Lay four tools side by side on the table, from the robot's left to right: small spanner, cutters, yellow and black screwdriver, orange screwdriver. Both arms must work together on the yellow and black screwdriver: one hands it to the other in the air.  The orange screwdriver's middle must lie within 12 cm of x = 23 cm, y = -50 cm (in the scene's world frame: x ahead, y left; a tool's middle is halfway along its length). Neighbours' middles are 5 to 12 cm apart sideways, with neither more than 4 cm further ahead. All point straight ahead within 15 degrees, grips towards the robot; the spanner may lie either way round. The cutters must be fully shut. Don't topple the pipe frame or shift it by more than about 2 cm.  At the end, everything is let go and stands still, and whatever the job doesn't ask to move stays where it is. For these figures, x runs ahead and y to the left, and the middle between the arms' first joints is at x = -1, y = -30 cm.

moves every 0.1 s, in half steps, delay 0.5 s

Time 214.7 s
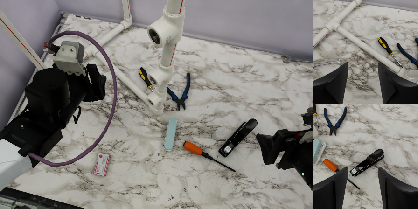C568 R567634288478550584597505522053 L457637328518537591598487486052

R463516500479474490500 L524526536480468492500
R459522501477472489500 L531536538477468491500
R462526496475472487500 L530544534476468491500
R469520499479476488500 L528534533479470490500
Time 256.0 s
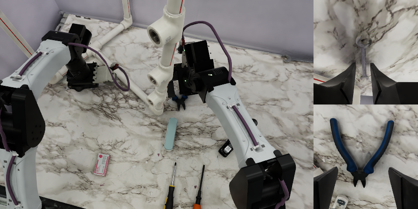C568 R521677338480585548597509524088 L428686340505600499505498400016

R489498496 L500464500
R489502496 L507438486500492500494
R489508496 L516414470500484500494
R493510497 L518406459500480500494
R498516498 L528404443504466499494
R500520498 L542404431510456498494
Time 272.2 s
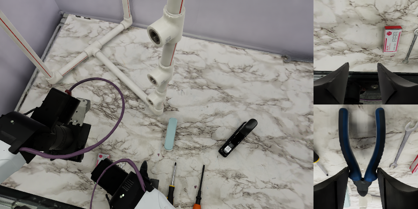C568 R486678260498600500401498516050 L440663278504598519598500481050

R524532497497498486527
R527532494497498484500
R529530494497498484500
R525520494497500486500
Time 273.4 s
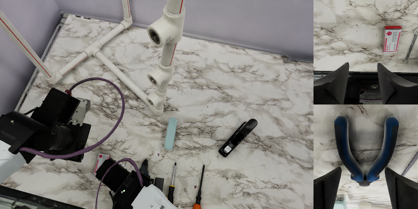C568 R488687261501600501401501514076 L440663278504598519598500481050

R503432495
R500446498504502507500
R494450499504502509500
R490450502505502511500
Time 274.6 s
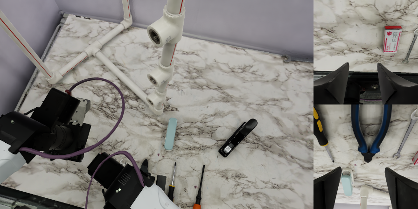C568 R488669262504600500401504514076 L440663278504598519598500481050

R500510498
R500510498
R500510498
R500510498
R500510500
R500510500
R500508500
R500508500
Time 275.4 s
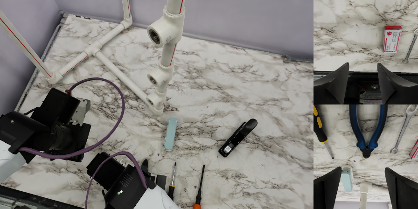C568 R488667262502600501401502515076 L440663278504598519598500481050

R502506500
hold
hold
hold
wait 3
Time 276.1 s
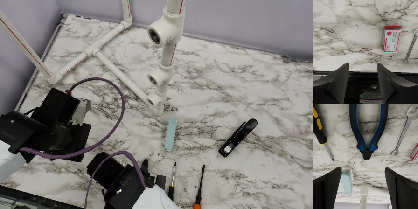C568 R488668261503600500401503515076 L440663278504598519598500481050

hold
hold
hold
hold
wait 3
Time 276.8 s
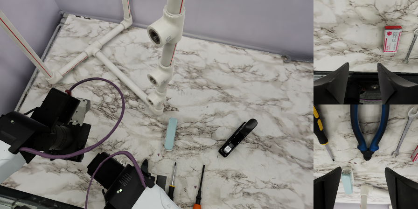C568 R489669261503600500401503515076 L440663278504598519598500481050

done
